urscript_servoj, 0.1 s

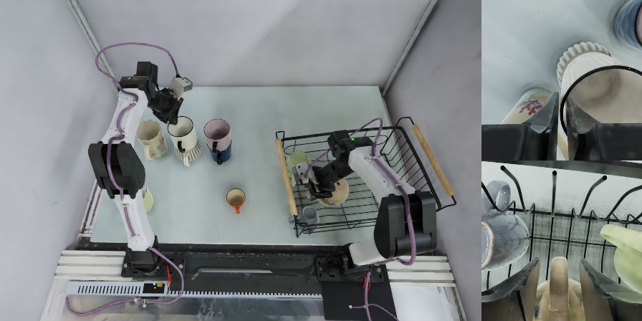R joints 9 84 59 -68 -40 -97, 219 -187 101, -14 63 -77, 97 25 4, 38. L joints 0 118 114 -64 21 40, 461 265 162, 37 -37 -85, -69 -72 1, 5. Camera -174 -3 966, 51 4 -86, 2 -100 -3
servoj([0.1632, 1.4728, 1.0300, -1.1803, -0.6960, -1.6962]) # right
rq_move(140) # right
servoj([-0.0062, 2.0653, 1.9975, -1.1105, 0.3611, 0.6908]) # left
rq_move(239) # left

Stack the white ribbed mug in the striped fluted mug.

servoj([0.1742, 1.4859, 0.9878, -1.1291, -0.6949, -1.6894]) # right
rq_move(142) # right
servoj([-0.0104, 2.0766, 1.9981, -1.1053, 0.3420, 0.6853]) # left
rq_move(255) # left
